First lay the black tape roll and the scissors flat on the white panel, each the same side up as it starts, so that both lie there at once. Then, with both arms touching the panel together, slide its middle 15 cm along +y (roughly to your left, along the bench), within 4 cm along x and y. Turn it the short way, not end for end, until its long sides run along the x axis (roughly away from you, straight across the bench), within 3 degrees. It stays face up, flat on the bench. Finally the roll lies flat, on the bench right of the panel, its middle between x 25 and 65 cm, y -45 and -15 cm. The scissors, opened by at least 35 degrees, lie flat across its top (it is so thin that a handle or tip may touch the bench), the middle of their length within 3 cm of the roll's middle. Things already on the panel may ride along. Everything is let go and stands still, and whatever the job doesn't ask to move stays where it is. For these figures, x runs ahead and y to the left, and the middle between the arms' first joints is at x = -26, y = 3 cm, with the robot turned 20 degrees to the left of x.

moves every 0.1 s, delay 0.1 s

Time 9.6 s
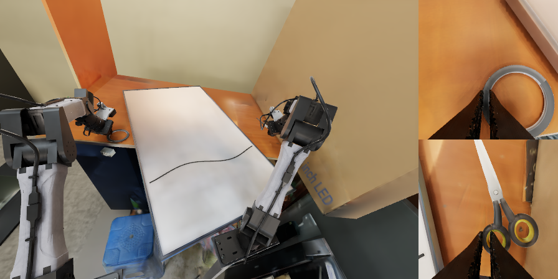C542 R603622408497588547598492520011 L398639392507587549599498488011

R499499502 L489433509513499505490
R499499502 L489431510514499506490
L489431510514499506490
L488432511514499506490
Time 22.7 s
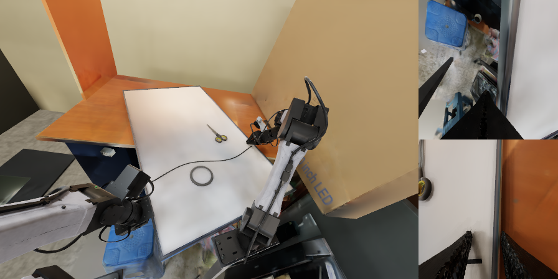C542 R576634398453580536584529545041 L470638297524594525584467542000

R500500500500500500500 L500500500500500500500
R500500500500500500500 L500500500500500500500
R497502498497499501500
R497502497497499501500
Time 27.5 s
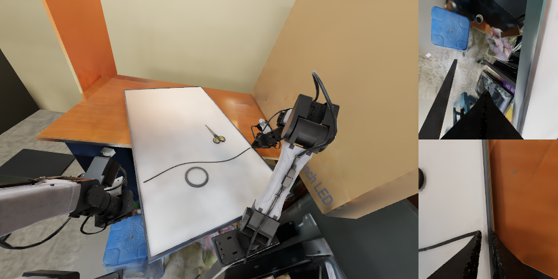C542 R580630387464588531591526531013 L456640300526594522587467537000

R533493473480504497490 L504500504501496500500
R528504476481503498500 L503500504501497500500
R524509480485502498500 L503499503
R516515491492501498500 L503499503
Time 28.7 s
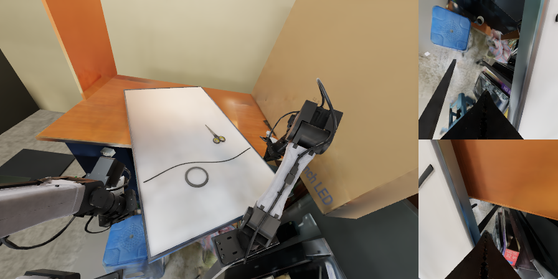C542 R590637370465594500593534514000 L457641301525594523585467541000

R508506519509500497500
R508505519509500497500
R507504518508500497500
R505503516507500498500
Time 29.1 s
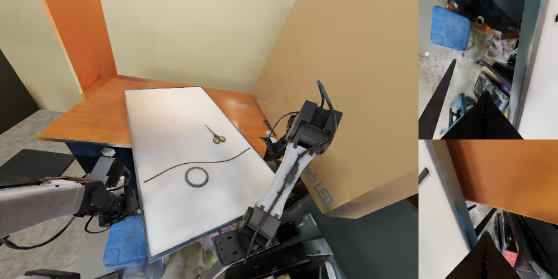C542 R591638371467594502593533515000 L457641301525594523585467541000

R503502512505500498500
R501500509504500499500
R500499506
R499499503
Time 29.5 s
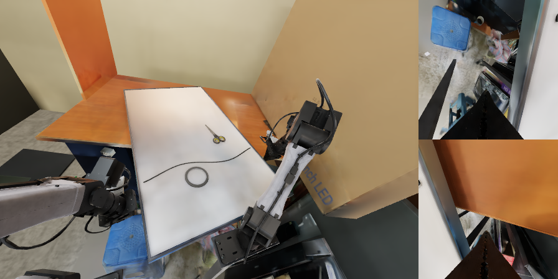C542 R593639374469595506594530517000 L457641301525594523585467541000

R498498501
R498499500
hold
hold
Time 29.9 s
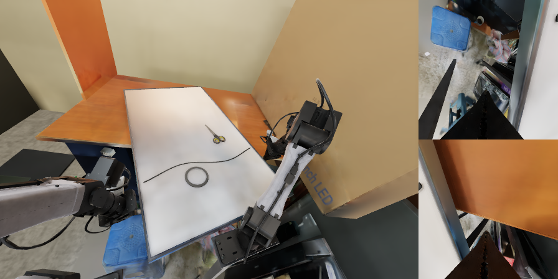C542 R593639375469595507594530517000 L457641301525594523585467541000

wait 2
R497499498 L502499502
R494499497500500500500 L505498503
R488499496501499500500 L509496506501500500500
R484496497503499499500 L511494510502500500500
R479492501505498500500 L511492512503499499500
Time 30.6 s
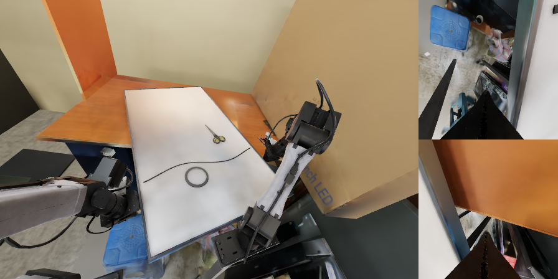C542 R591642372467594505593532516000 L459641301526594522586467539000

R475485504506498502500 L510490515504499499500
R459484500502497509500 L508489517504499497500
R443486495499496515500 L506488517505500496500
R432486486497498517500 L493490517504502496500
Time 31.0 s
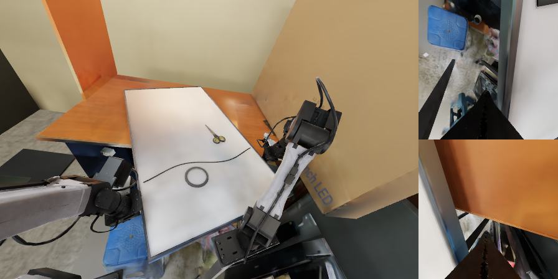C542 R590643373470595510594528519000 L462640302526594523586466538000

R420487475494499520500 L481492517504504496500
R412486464492502521500 L467493517503507496500
R407487457490504522500 L461495514502511496500
R408487456490506521500 L458496511501514496500
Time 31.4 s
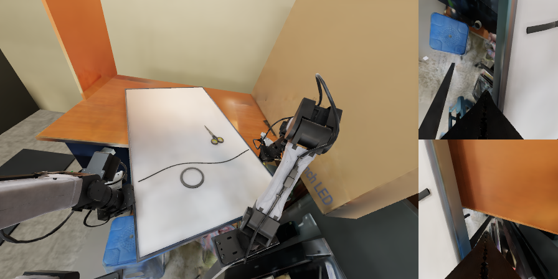C542 R584642372471595515594526521000 L453639306526593526585465539000

R500500500500500500500 L500500500500500500500
R500500500500500500500 L500500500500500500500
R508505509497498502500 L506500497
R503502504 L495497503501497497500
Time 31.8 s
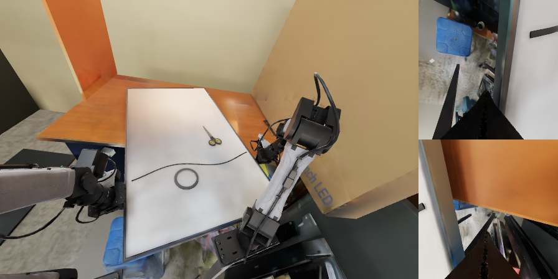C542 R581644370470594515594527519000 L447640307525594525587467536000

R503495504 L499497503501499497500
R504492505 L501497503501499497500
R503493504 L501497503501499497500
R503494503 L501497503501499497500
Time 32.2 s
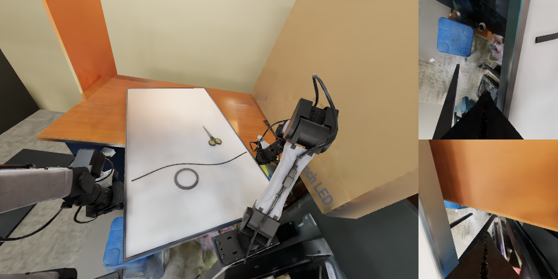C542 R581645370469594513594528519000 L446640307524594525587467538000

R503494503 L501497503500500497500
R503495503 L502497503
R502497501 L502498503
L501498502
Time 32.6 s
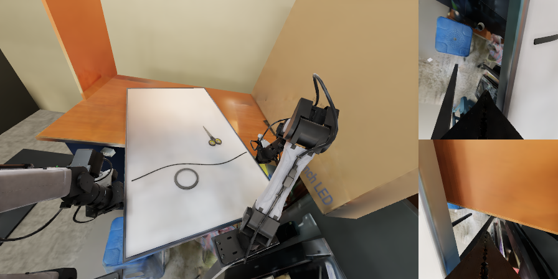C542 R582644371470594514594527520000 L446639307526593526586465538000

hold
hold
L500501498
L500501497
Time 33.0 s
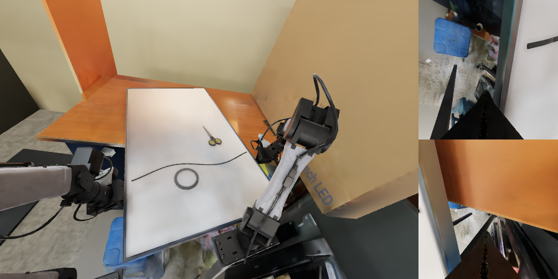C542 R582643371469594513594528520000 L446639308527593527585464538000

L500501498
hold
hold
hold
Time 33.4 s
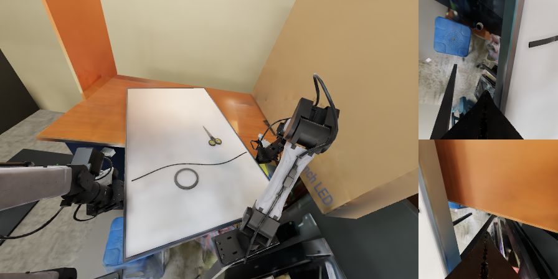C542 R582643371469594513594528520000 L447639308527593526585464538000

R502494502502500499500 L499495502503500501500
R502488504503500498500 L498490504505500501500
R505474508508500496500 L496478509511500502500
R508459513511500494500 L495467514517500503500
R508449517514500493514 L497462514518500503500
R508443519516500492508 L499465512517500503500
R499453521513498495517 L512477499508500504500
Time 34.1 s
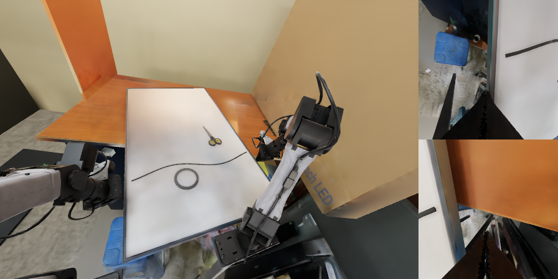C542 R583637374472594519595523521006 L445630311525589539586462533000

R490465522509498498510 L524485489502501504500
R479476527505497501521 L540493475495500506500
R468482531502496504514 L545498466490497508500
R461488533500495506521 L546501461488494510500
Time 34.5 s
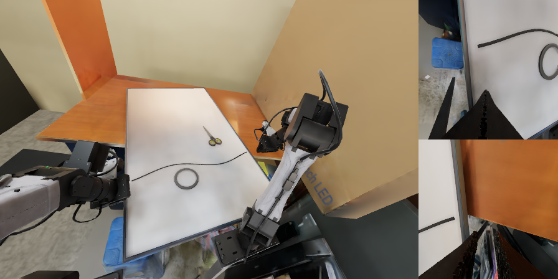C542 R583628380475593527595519526029 L456625308526588539590463524000

R460497531497496508514 L542501461487490511500
R461501527495498509521 L539497466489487512500
R461500527495498509514 L539497469490486512500
R465497524496499508507 L539500468489486513500
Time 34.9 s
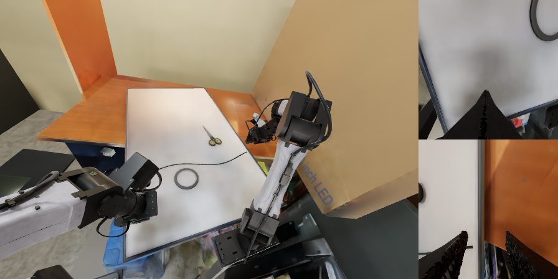C542 R572627392468592524592524532056 L476625294520595523594475523000

R468497520497499507500 L539501467490486513500
R477500510497501506500 L539499468491487512500
R484504505497501504500 L538499469492488512500
R490509501497502503500 L528500475494489510500
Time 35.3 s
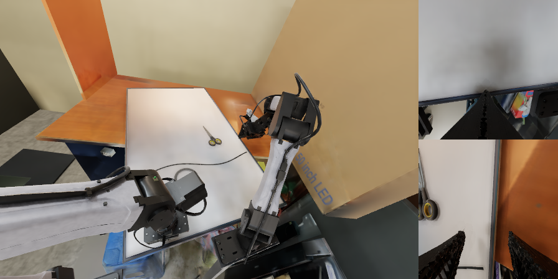C542 R565626398462590521589529535059 L494625283510599510596488527000

R492511502498502502500 L519501480495490509500
R492512502 L504507487497492508500
R492513503 L498511492499493506500
R492514503 L494520495500495505500
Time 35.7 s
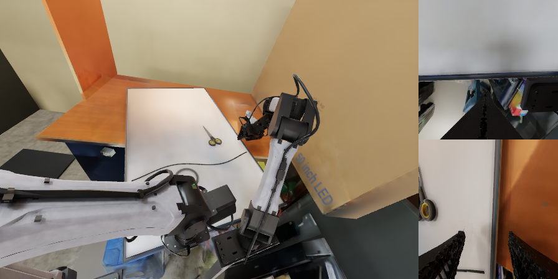C542 R565628398461590519589531533059 L502625278503600505595495532000

R492515502 L494526496501497504500
R492513502 L494532496501498503500
R492510502 L495535497501498502500
R492508503 L497528498502498501500
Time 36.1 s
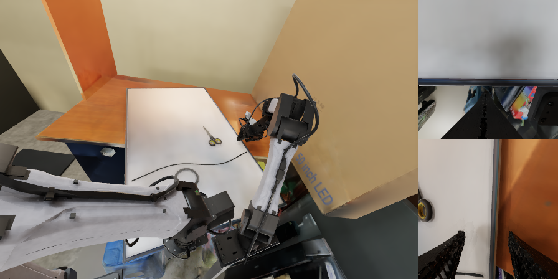C542 R565630397461590519589531533059 L501632277500600503594499534000

R492508502 L499522499503498500500
R492508502 L499514500503498500500
R493506501 L497511501504498501500
R496503502 L496509501504498502500
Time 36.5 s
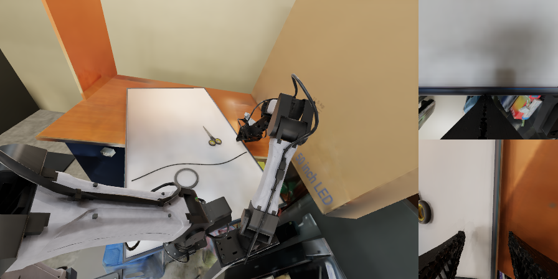C542 R563632398461590519589532533059 L502636276501600502594498534000

R499501502 L494508501504498503500
L493508501503498503500
L493508501503498503500
L493506501503498503500
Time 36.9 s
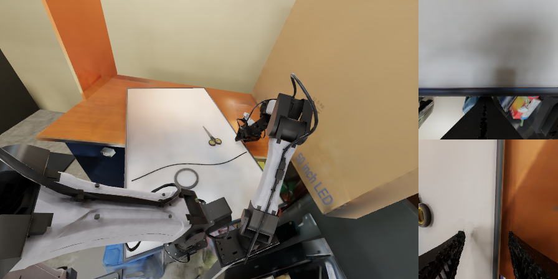C542 R562632398461590520589532532059 L502637276502600502594497534000

L494504502503499503500
L495502503503499503500
L495501504502499502500
L495501503
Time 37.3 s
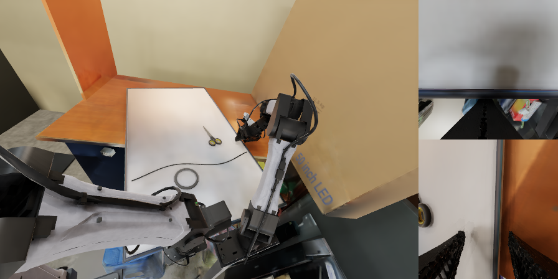C542 R562632398461590520589532532059 L502638276501600504594498535000

L496501503
L496501502
L496501502
L496501502
L496501502
L497500502
L497500502
L496500502
L496500502
L497500502
L497500502
R496503497 L494502506501501504500
R493506494 L492503509501502506500
R487504492500500501500 L491502513502501506500
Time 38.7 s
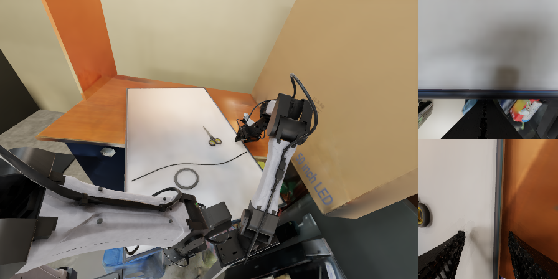C542 R562634397461590519589532532059 L502638276501600504594498535000

R483496496501499502500 L491501516503501506500
R464495487497497506500 L486496525508499505500
R448495478493494509500 L481493533512498505500
R448493477494496508500 L472491534512499503500
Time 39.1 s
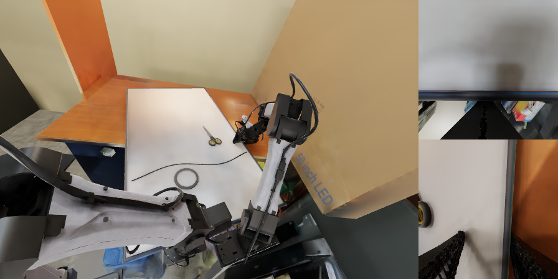C542 R560635396458588520588535532060 L501639275500600502594500533000

R444492475493497508500 L463490534513501503500
R439491472493497508500 L455489534514503502500
R500500500500500500500 L500500500500500500500
R500500500 L500500500
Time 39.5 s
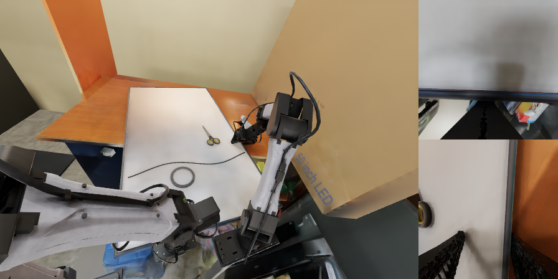C542 R557635395459588523589534529060 L494639277499600502595501533000

L509500500
L509496502
L510495503501499497500
L510495503501499497500
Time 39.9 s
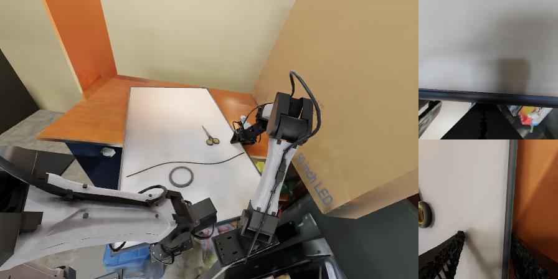C542 R557635395458588523589535529060 L492640276496600502595504532000

R492497499498498498500 L506490505503502495500
R483494496497498497500 L503486508505504493500
R456495484495494499521 L495486510505504493500
R429495472493490502521 L489486513505504493500
